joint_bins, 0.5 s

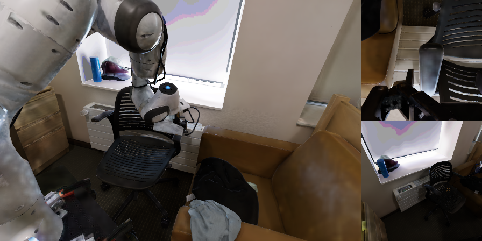R joints -16 44 25 -120 17 189 -45, 666 97 2, 45 23 -86, -43 90 2, 83. Camera 20 -416 523, 71 52 -48, 62 -78 8

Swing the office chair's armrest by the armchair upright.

127 131 129 130 127 127 127 241
